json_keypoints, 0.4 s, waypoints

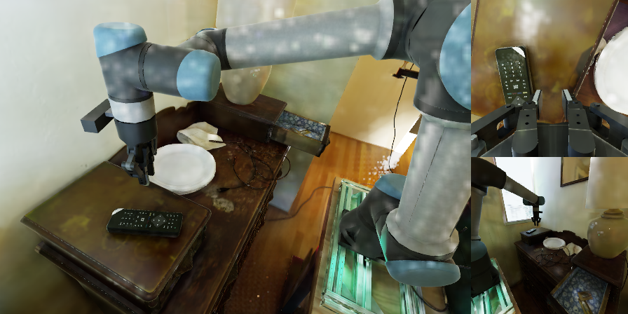R 570 277 212, -4 3 -100, 36 -93 -4, 26. Camera 260 552 609, 26 -72 -64, -90 -43 12
{"arm": {"points": [574.4, 274.3, 332.3, 561.7, 299.0, 213.3, 578.2, 255.9, 211.6]}}

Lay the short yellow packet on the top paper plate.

{"arm": {"points": [589.7, 48.9, 321.4, 587.7, 76.8, 202.4, 593.1, 31.0, 200.5]}}
